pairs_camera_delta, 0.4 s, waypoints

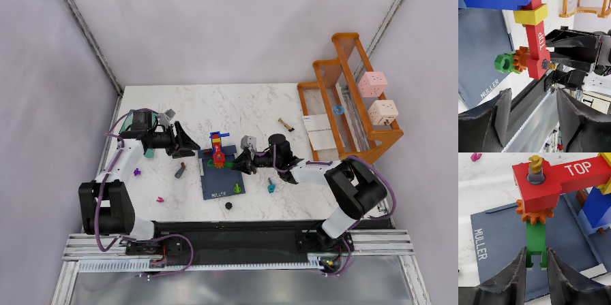R 20 46 951, -96 2 29, 13 -86 50, 20. L -127 -12 899, 83 -3 56, 50 -41 -76, 46. Camera 953, -1 -50 -87

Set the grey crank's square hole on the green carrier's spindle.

R: position x=-1 y=-3 z=-3 rotation rx=+1.1 ry=-0.7 rz=+0.3 grip=-20 | L: position x=-35 y=+35 z=+36 rotation rx=+12.9 ry=-13.9 rz=+11.6 grip=-1
